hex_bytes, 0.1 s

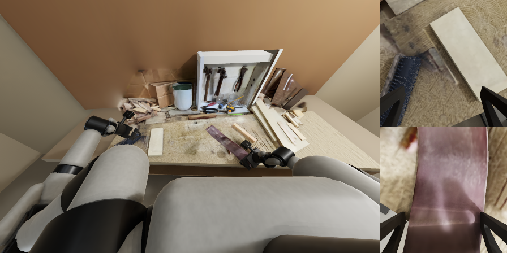R 347 627 317, -16 91 38, 82 -9 57, 89. L -346 490 423, 22 84 49, 91 1 -41, 89. Base. Camera 646, -1 72 70, 100 1 0

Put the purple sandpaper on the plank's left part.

7F081781688680B83302980080080080080080002A800800800
